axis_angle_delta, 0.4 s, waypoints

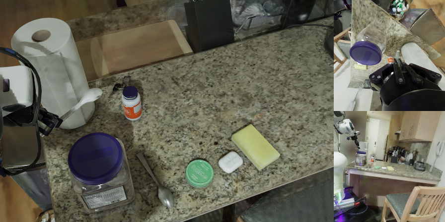R 402 384 203, 44 -13 -89, 28 96 0, 9. Camera 146 -3 784, 53 25 -81, 41 -91 -1

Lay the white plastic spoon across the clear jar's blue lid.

position: -0.5 -0.5 0.5; rotation: -0.32 0.84 0.43 0.2; gripper: 0.0
